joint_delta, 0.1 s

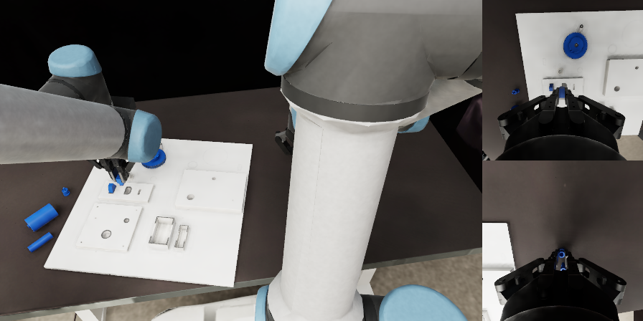R joints -194 -76 127 -141 -90 1, 467 -231 34, 0 0 -100, -26 -97 0, 14. L joints -205 -81 126 -135 -90 -8, 461 185 71, 0 0 -100, -29 -96 0, 12. Camera -127 -14 708, 67 -8 -74, -15 -99 -2

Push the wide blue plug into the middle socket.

R500500500500500500486 L492520514464500477489
